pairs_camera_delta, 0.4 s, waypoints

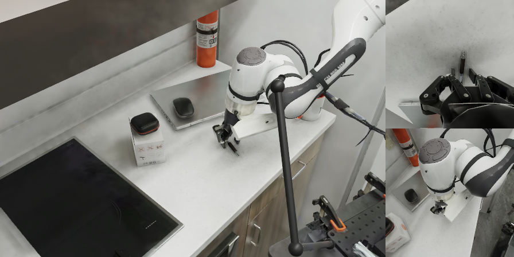R 118 42 1173, -8 64 76, -91 27 -32, 40. Camera 812, 0 -76 -65

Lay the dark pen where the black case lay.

position x=-4 y=-4 z=+7 rotation rx=+1.5 ry=-0.7 rz=+0.1 grip=-1
